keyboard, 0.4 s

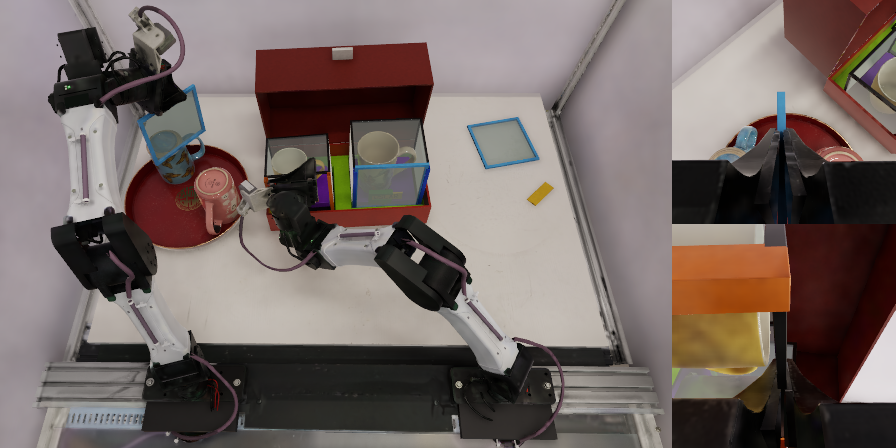R -70 827 613, -6 7 100, -4 -100 7, 2. L -315 668 671, 55 47 69, 76 7 -65, 6. Camera 981, -1 87 49, 100 1 0

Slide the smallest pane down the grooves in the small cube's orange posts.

R> d4 f11 s6 i4 e1 j2 x2 L> x6
